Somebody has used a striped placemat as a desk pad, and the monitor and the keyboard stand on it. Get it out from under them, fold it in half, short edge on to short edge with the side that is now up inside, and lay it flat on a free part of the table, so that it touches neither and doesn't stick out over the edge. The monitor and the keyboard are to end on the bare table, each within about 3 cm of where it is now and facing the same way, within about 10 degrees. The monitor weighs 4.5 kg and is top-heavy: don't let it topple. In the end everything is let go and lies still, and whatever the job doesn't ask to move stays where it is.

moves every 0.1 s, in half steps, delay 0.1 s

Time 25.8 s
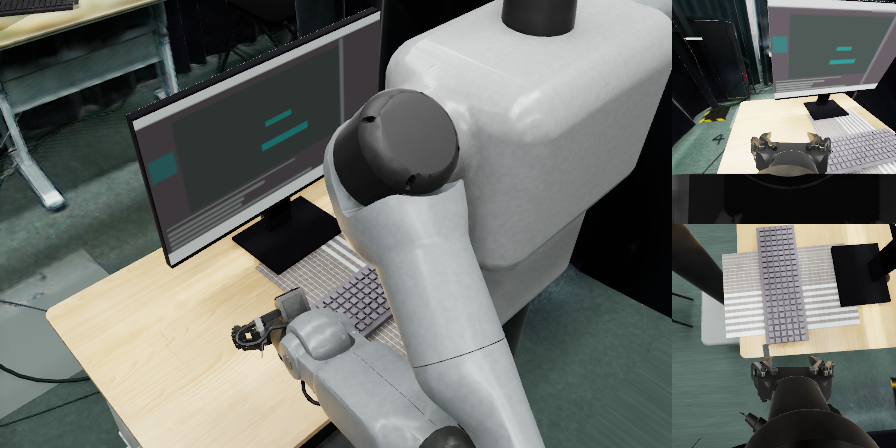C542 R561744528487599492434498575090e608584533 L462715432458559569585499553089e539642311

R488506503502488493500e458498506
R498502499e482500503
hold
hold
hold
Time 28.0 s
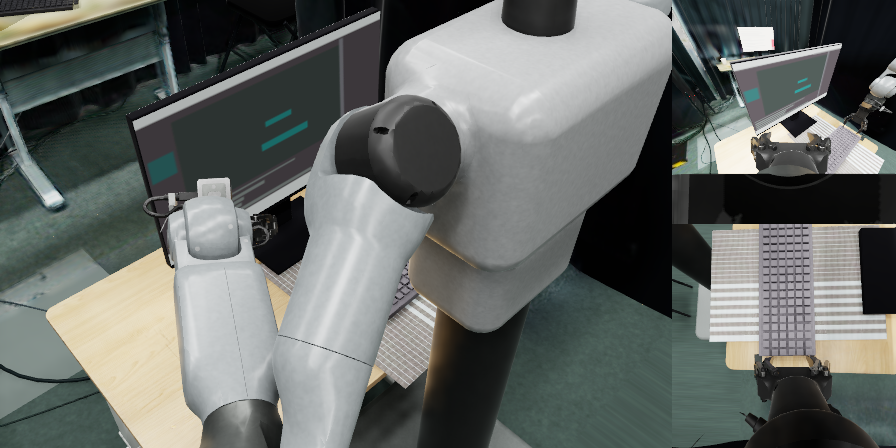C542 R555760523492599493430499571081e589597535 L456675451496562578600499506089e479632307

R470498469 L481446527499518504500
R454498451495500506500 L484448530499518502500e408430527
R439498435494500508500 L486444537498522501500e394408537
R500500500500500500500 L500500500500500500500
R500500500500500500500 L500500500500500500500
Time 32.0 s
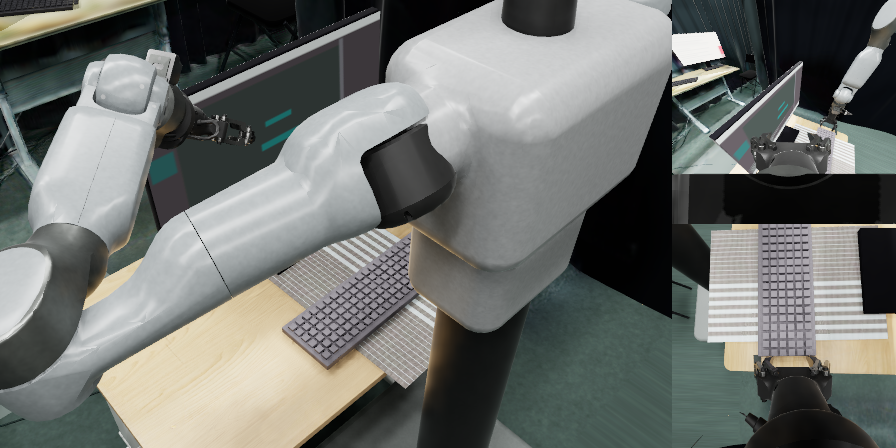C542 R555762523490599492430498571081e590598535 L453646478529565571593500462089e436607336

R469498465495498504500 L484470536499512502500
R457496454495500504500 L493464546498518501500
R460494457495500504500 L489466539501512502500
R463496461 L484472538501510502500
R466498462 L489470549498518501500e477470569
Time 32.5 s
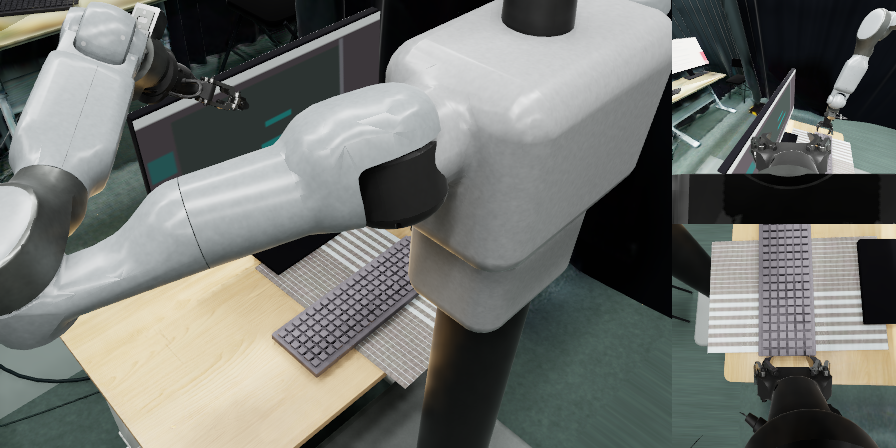C542 R550761519490599492430499572081e587600535 L452639487536566566587501451089e429603351

R447498441 L485466561498518501500e476462582
R429496421493498506500 L475476557499516502500
R422494413492498507500 L475490551501514502494
R438498431 L476496547500510500494
R456498448 L483500528e496474535
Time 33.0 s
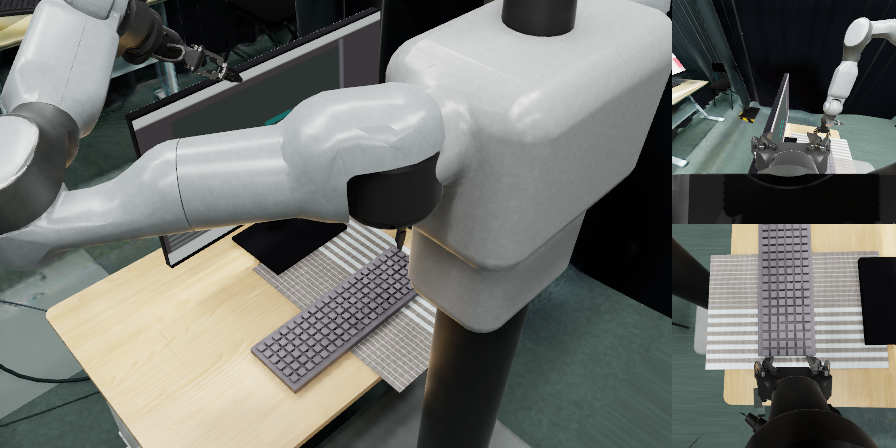C542 R539762508490599492431499572081e581602534 L449634501546567559578501438085e425597368

R449496440495498506500 L485502527498504501500e497472532
R448496436 L482506530499506502500
R457496446 L488504524
R500500500500500500500 L500500500
R500500500500500500500 L500500500
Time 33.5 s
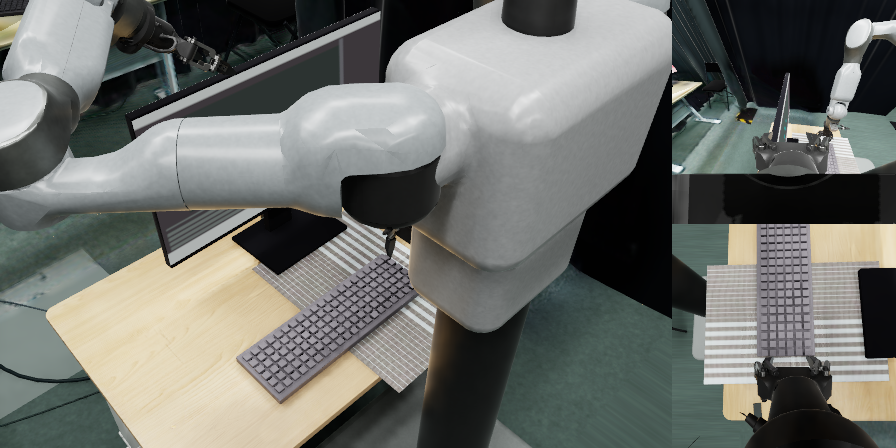C542 R532761501488599490430498572081e577604534 L447635506547568557576501436084e424594376

R509502510
R493500496 L497500505
R499500496
hold
hold
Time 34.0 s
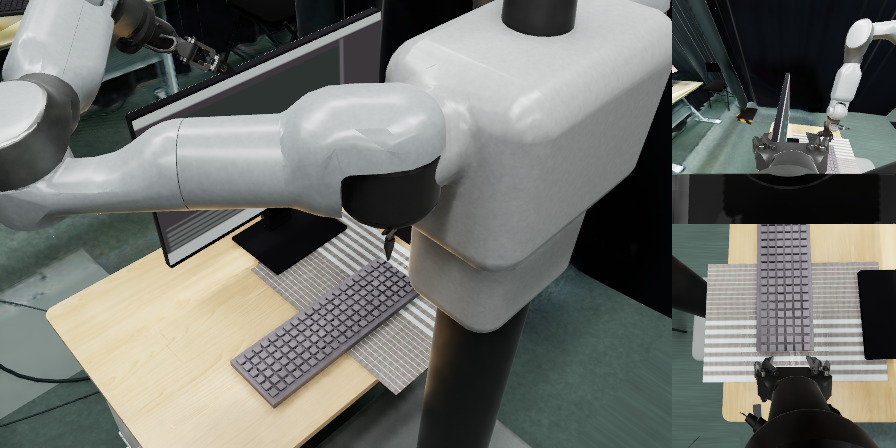C542 R534761503489599492431498573081e577604534 L447635507547567557576501436084e424594378

hold
R499496490498502501500 L500504515500502500500
R499494484494504502500 L501510531500506500500
R494496481495502504500 L502514543500508500492
R489498484 L500516548498506501492
R484498482 L498518551498506501490
R480498481497500503500 L498518551500506500494
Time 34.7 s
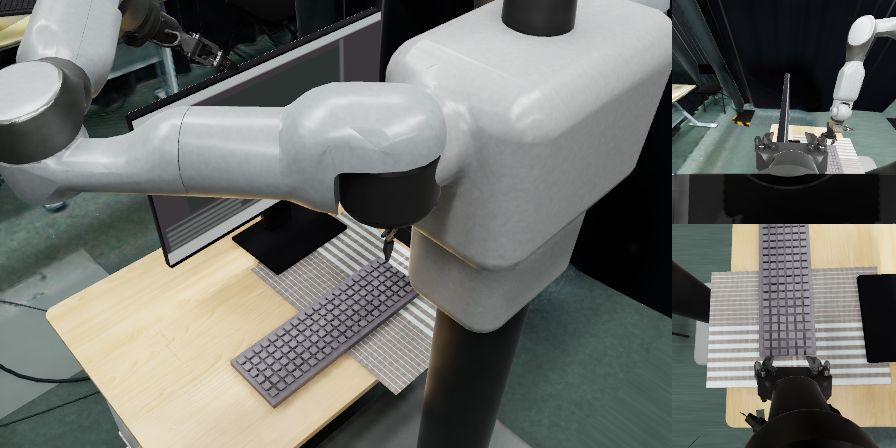C542 R533761500488599491433499574081e577605533 L448638517551568553572501430075e425594388

R468498468495500504500 L500520544499504498493e508492550
R456498457495500506500 L504526536499502498495e508496541
R442496446495498506500 L506532527498500501493
R443494448 L511532522500500500495
R443496448 L515538516500500500493
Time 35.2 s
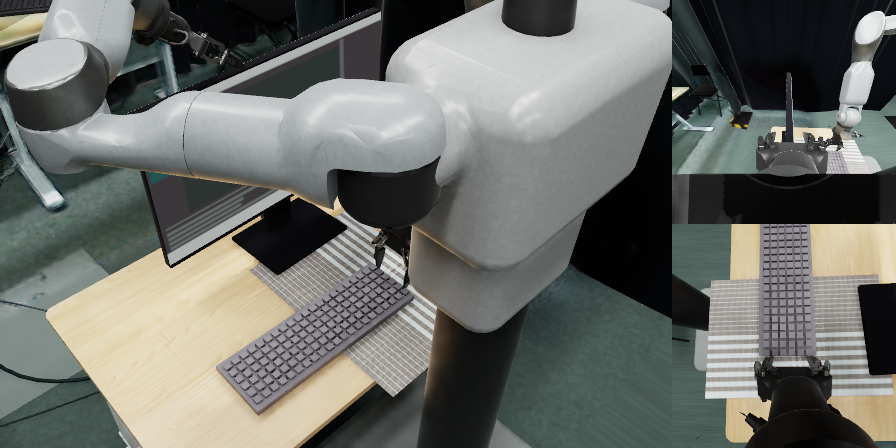C542 R526761494488599490433499574081e572608532 L450644526552567552570501429066e427594399

R442496444495498506500 L517538516498500501495
R442496444495498506500 L517530514500500500491
R442496446497498505500e451510483 L515522514500500500493
R443496448e447508482 L514520511500500500491
R440494447495496506500 L515518514500500500494
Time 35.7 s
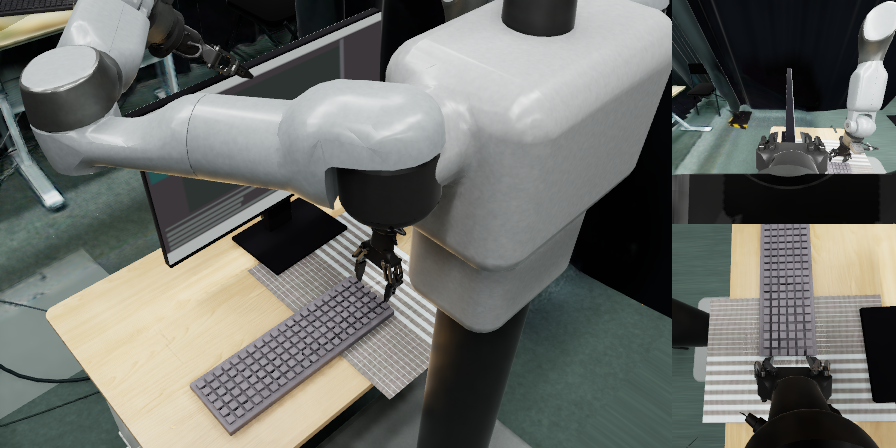C542 R514761483486598489433499574081e563611529 L454650530552568552570501429054e428597402

R442494446495498504500 L508514506499500498476
R445496447 L502506501500500500479
R441496442495498506500e449508475 L498502501500498500460
R441496442495498506500e448506474 L500502500500500500466
R442496446497496505500 L498502501500500500478
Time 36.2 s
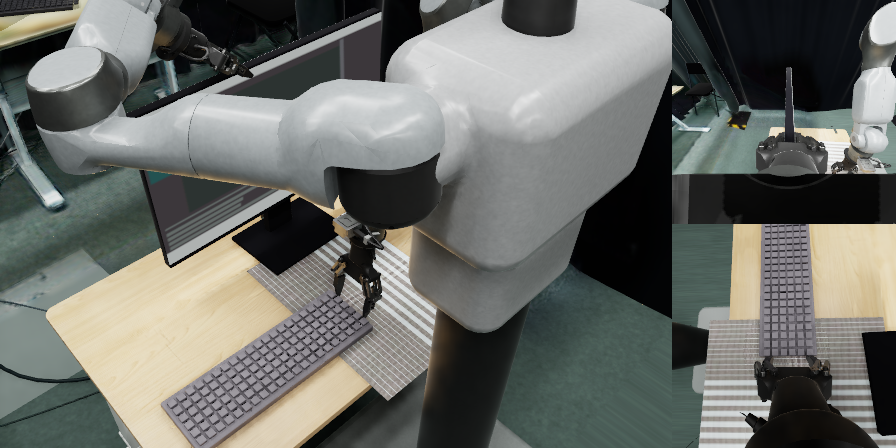C542 R503761472485598487433500574081e553614524 L455652531553568552570501428022e429598403

R444496450497498505500 L496502501500498500479
R445496447495498506500 L496502501500498500479
R441492442494498508500
R500500500500500500500 L500500500
R500500500500500500500
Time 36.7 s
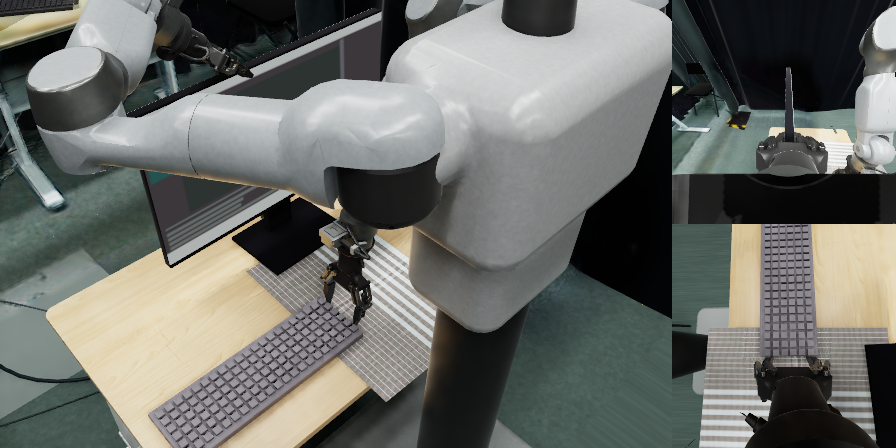C542 R502762471488599489433500574081e548615521 L455652531552568552570501428022e429598403

R502502506
R507502508
R504500507
R502500506
R502500506
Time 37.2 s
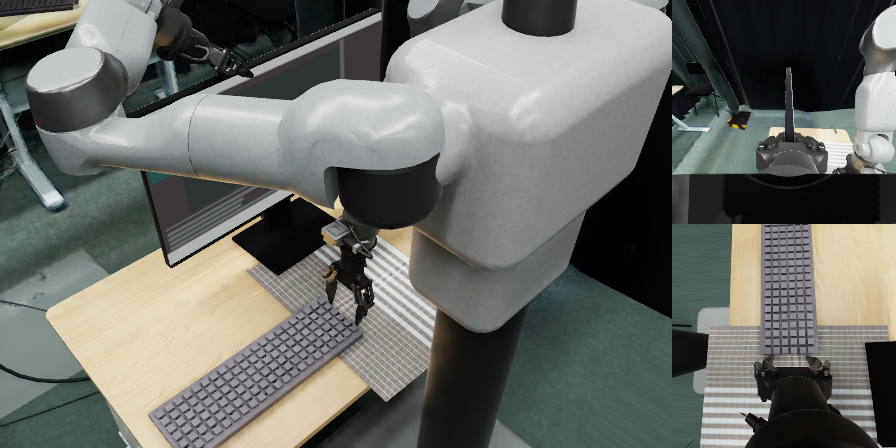C542 R501762471488599489433500574081e549615522 L456652531552568552570501428022e429598403

R495498506
R487496504501498504500
R480496496
R478496490499500502500
R474496483
R468496478497500503500e475498485
R456496465496500507500e470500482
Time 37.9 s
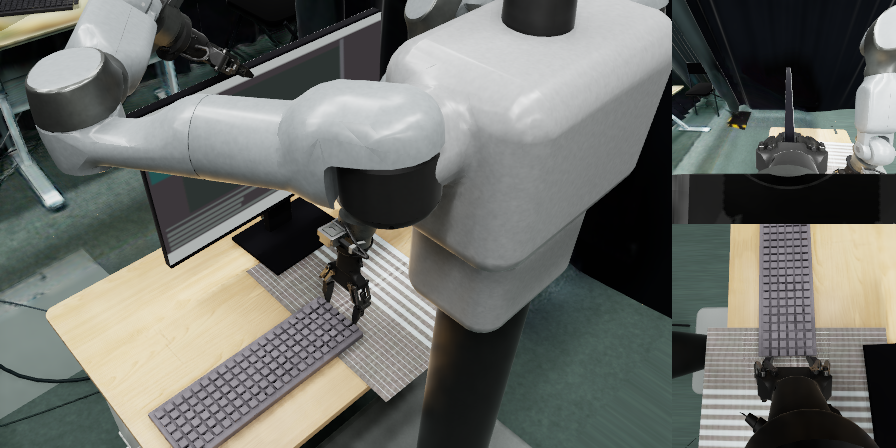C542 R500762471489599490433500574081e547615521 L456652531552568552570501429022e429598403

R442492452495498510500
R500500500500500500500
R500500500
R491504498
R498504501
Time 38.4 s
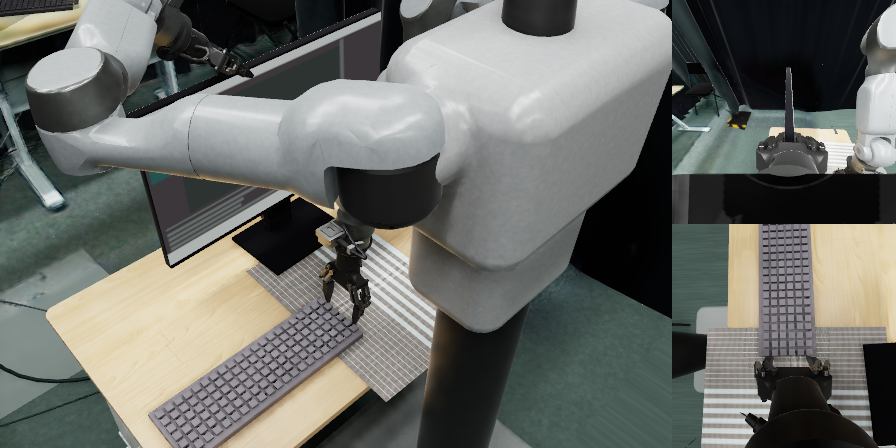C542 R500761471489599491433500574081e546614520 L455652531552568552570501429022e429598403

hold
hold
hold
R504494505497498505500
R509486510493498511500
R512486511486500517500
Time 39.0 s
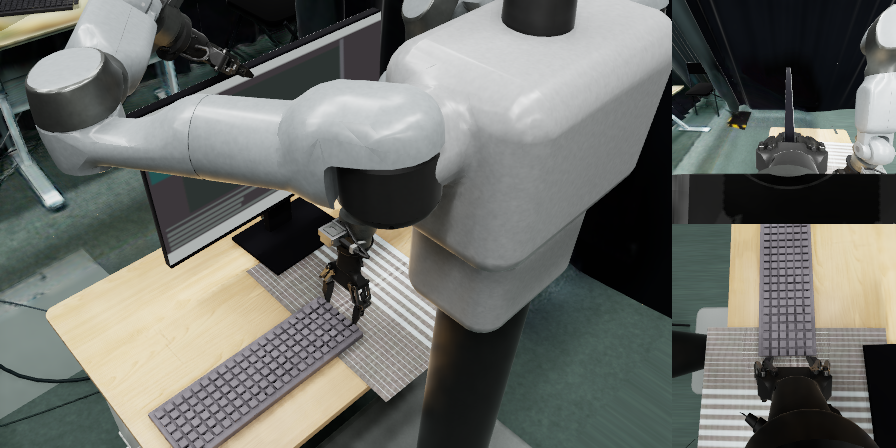C542 R500760471485598488432499573081e549614522 L455652531552568552570501429022e429598403

R510492514482502522500
R510498514476502524500
R514500513474502524500
R515504514476502526500
R515506514476502526500
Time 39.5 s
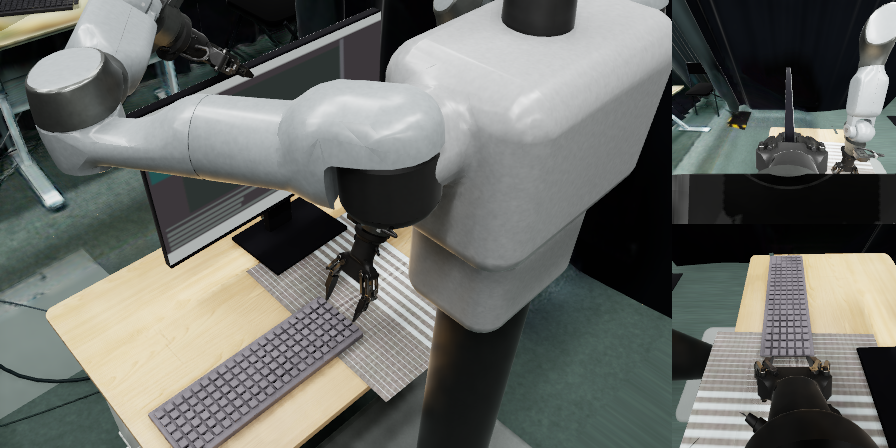C542 R499758471462586467432498573081e564615528 L455652531552568552570501429022e429598403

R514508513476502524500
R513510515476504524500
R512508513476502524500
R512510511476502524500
R510510512478502523500
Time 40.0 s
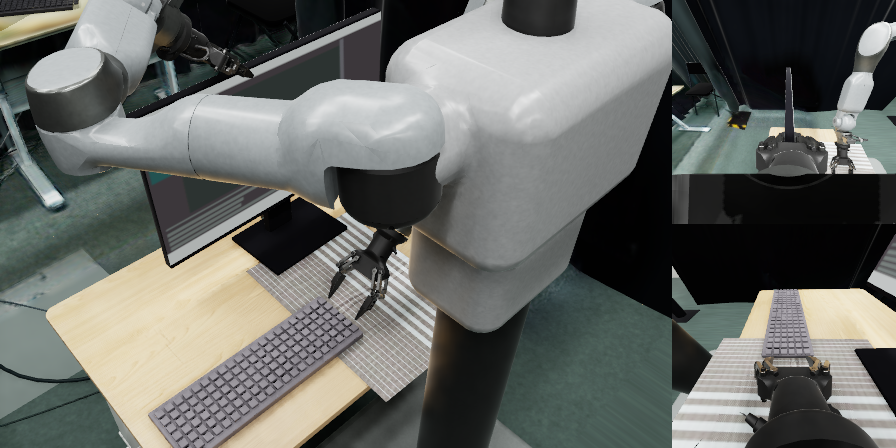C542 R500757471443564448432499574081e576625527 L455652531552568552570501429022e429598403

R511512509480502523500
R506514507486502517500e540560474
R503516503490502509500e540552474
R496512501493502506500
R497518503
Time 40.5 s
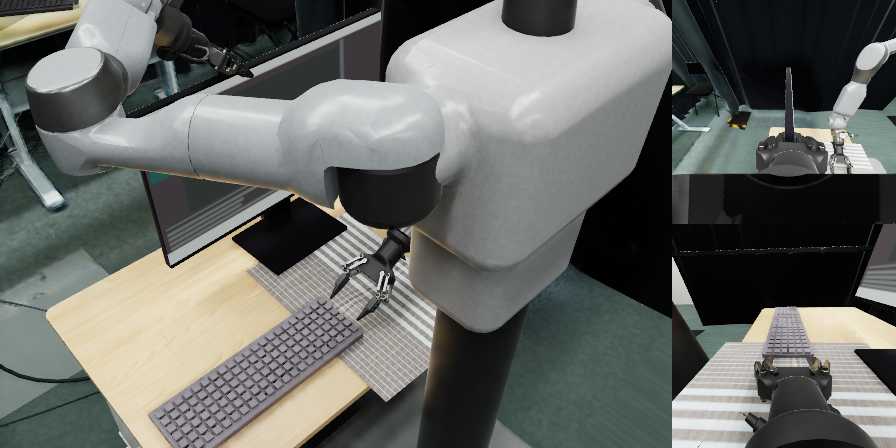C542 R501759471435548441432499574081e583637522 L455652531552568552570501429022e429598403

R495512497
R494504495e519514492
Re522510496
R498500507
R502504506
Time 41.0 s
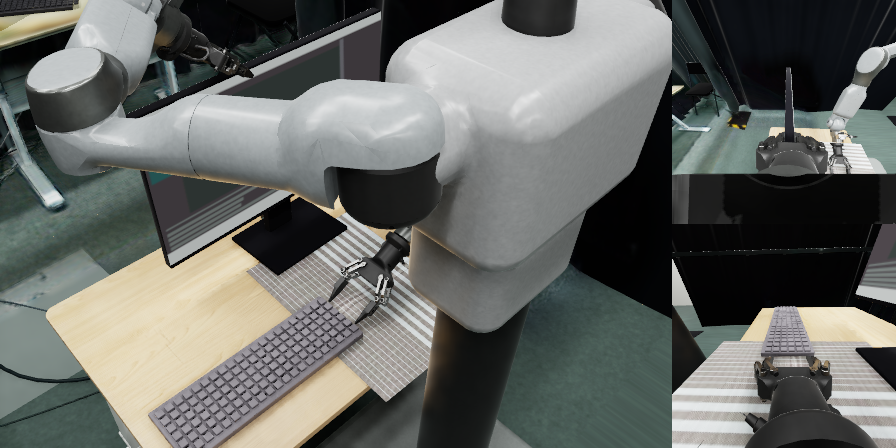C542 R500761471435548441433499574081e585640520 L455652531552568552570501429022e429598403

R501502504
hold
hold
hold
hold
hold
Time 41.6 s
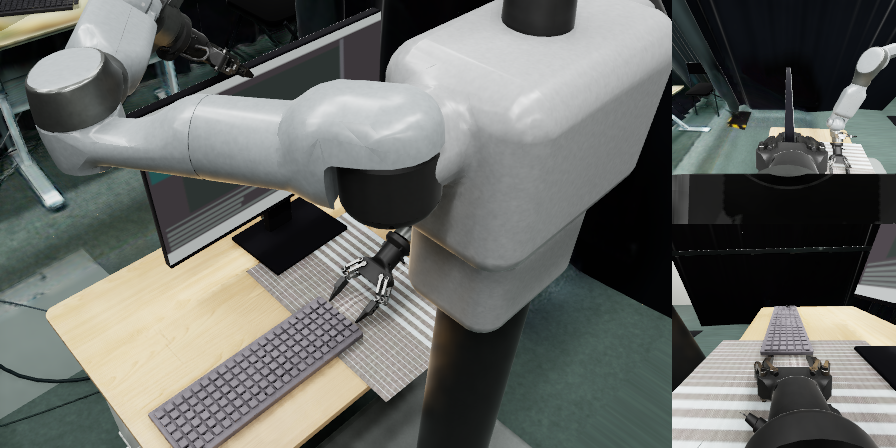C542 R500761471435548441433499574081e585640520 L455652531552568552570501429022e429598403

hold
R496500493
R490500486
R485500484499502498500
R482498480e516514491
R480496481e520516490
R500500500
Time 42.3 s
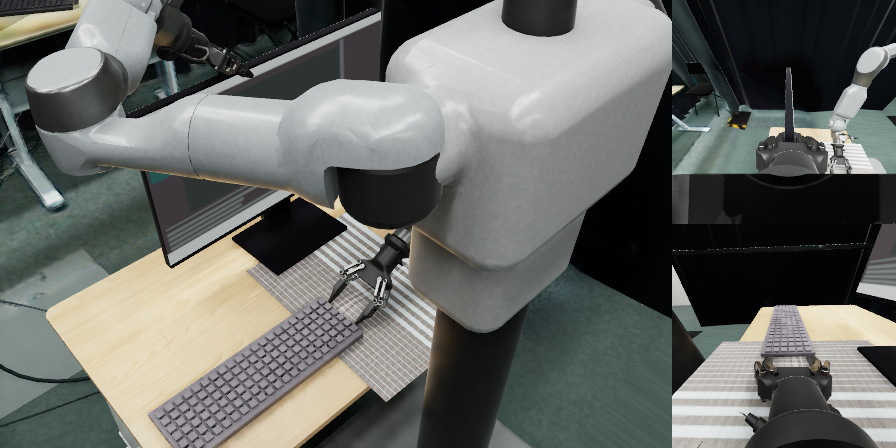C542 R499762469436550442432500574081e585640520 L455652531552568552570501429022e429598403

R500500500500500500500
R503500503
R504500505
R503502503
hold
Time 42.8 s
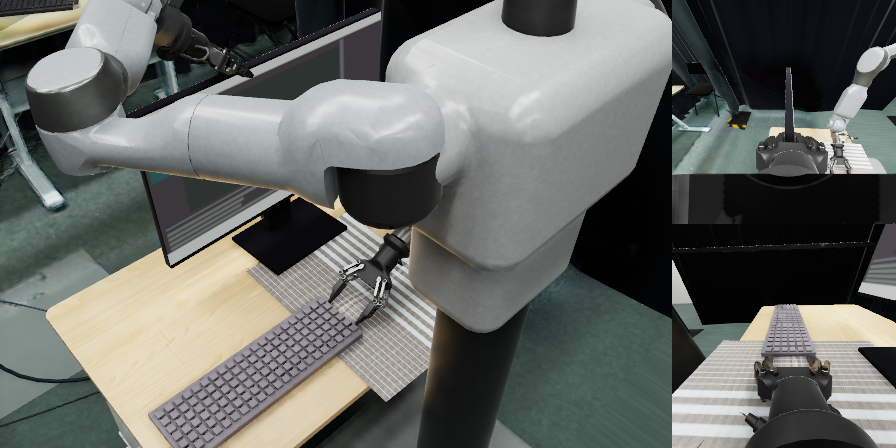C542 R499762470436550441432500574081e587641520 L455652531552568552570501429022e429598403

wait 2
R498500499498502501500
R495498497497502503500
R494498495
R494498493e521510494
R492496494e525510493
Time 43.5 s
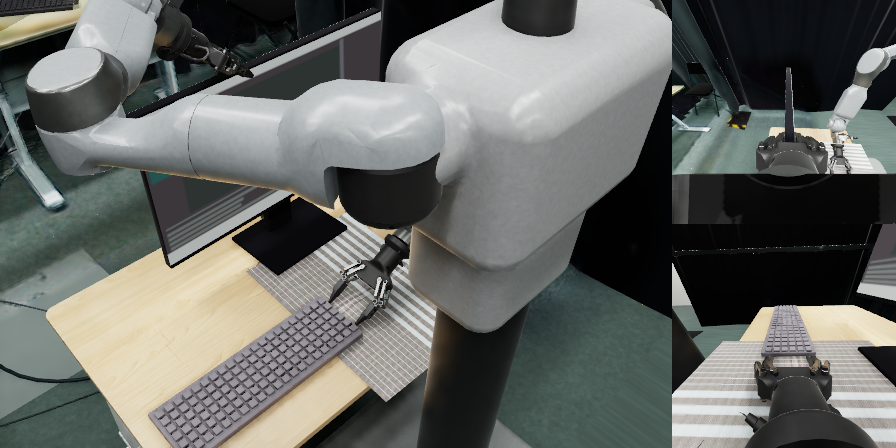C542 R499762469436549441432500574081e587642519 L455652531552568552570501429022e429598403

R492494494
R494494493
R494494495
R494494495
R494494493
R494494493
R494494495
R494494495
R494494495
R494494495
R494494495
R494496495
R494496495
R491492492
R486488487
R482486482
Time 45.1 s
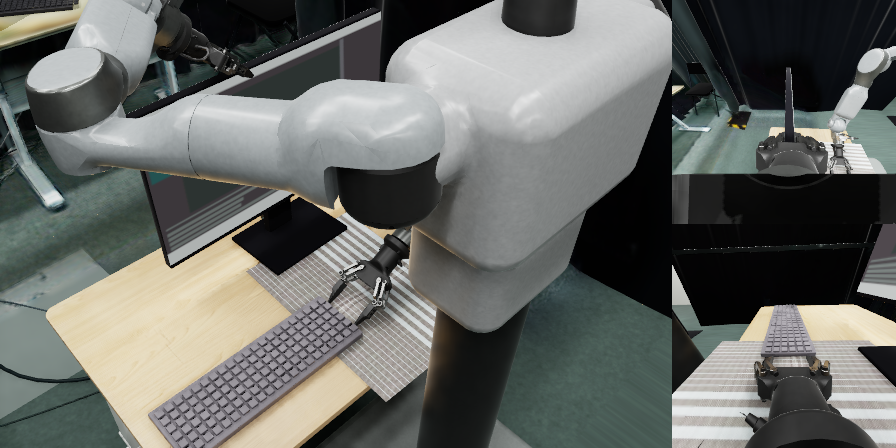C542 R499762469435550442433500574081e590643518 L455652531552568552570501429022e429598403

R479486479e509508495
R474486474e510512491
R500500500500500500500
hold
R497498497
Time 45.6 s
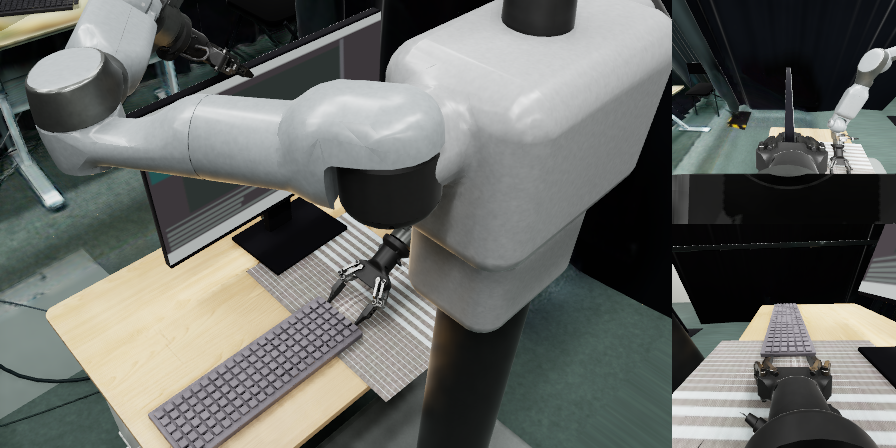C542 R498762469436551442433500574082e592643518 L455652531552568552570501429022e429598403

R497498497
R502496501 L500500500500502500534
R506494505497500503500 L500500500500502500534
R511494509 L502500499500500500529
R515498514498502501500 L508498498499502498511
R510502514e525508493 L499484490
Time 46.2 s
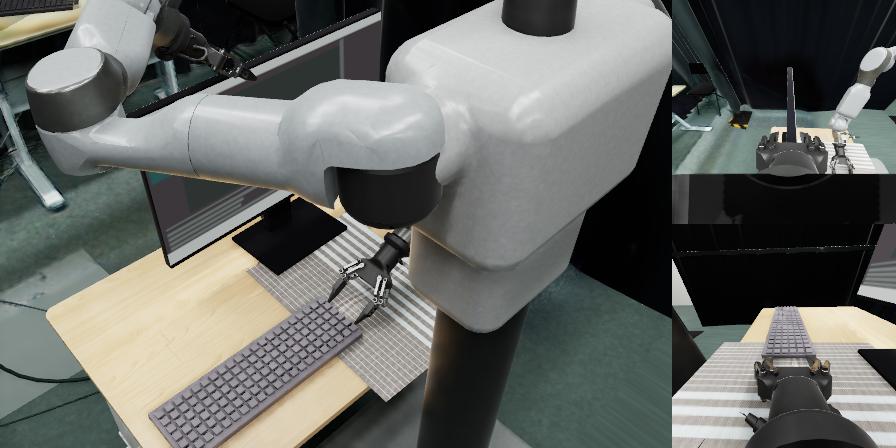C542 R499760470435548441433500574081e593643518 L455652531552568552570501429054e429598402

R507504508e524510491 L487472483
R504504505 L474456476
R506504505 L471446473
R506504505 L477446465501498502500
R505504503 L487450456501496502500
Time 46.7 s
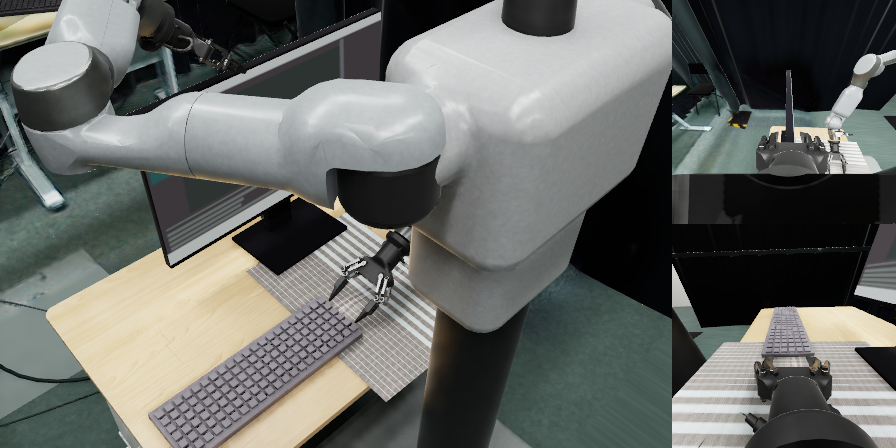C542 R500760471435548441433500574081e597645517 L449643524552568552571500429055e427595396

R505504503e516510491 L506460442502492499500
R502502501e519512488 L517470437502488499500
L523480443500492500500
L527486442500492500500
L520488434500488500500e498486415
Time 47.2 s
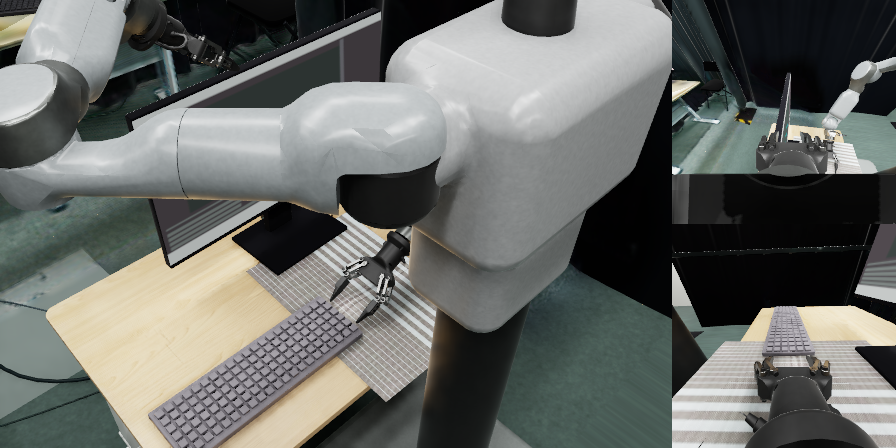C542 R500760470435548441433500574081e598646516 L450636510546568557578500437055e425593378

L517492439500490500500e500480423
L512506440501490502494
Re516510489 L506516436499488502494
Re517512487 L505520432498486501500
L505526438500488500500
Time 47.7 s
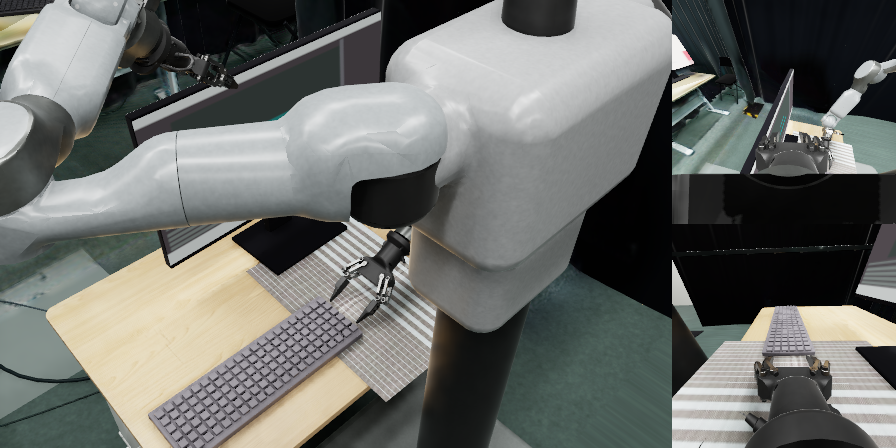C542 R500760471435548441433500574081e600646515 L450638494538568562585501448050e426592359

L496534438498488501500e518494428
L494540437498486499500e521490431
L497524461498492501500
L499524461498494501500
Re514510490 L492528452500490500500
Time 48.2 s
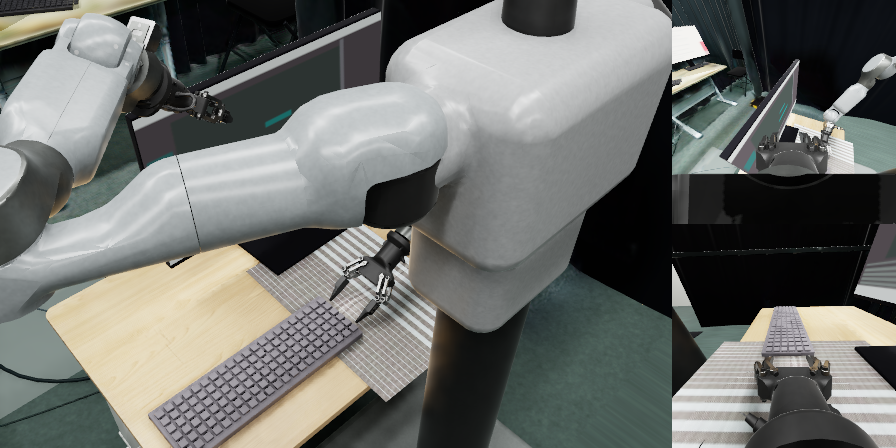C542 R500760471435548441433500574081e601647514 L447646480530569566591501458050e431592342

Re513510488 L488540439498486501500
L499528461498492501500
L499524463498492499495
L492532450498488501495
L488542439498486501500
